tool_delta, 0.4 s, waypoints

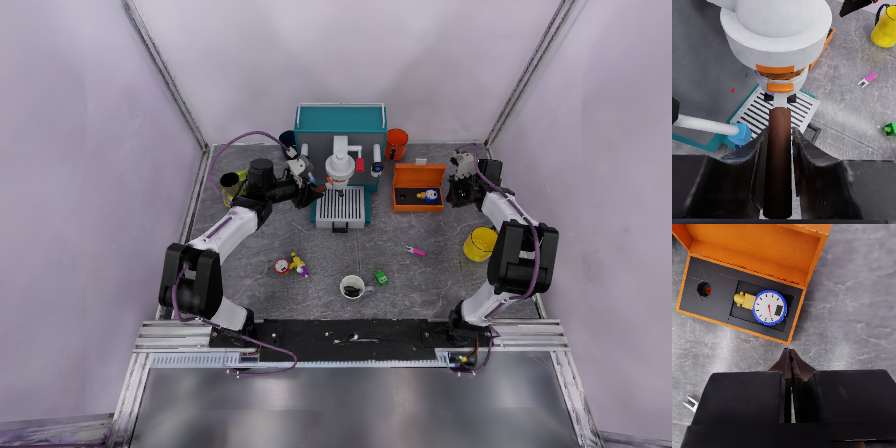R 360 857 589, -23 70 67, 95 3 30, 0. L -65 754 547, 84 28 47, 50 -2 -87, 22. Camera 951, -1 87 50, 100 1 0

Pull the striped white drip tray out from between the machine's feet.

R459386490503476443500 L454565425503487512478
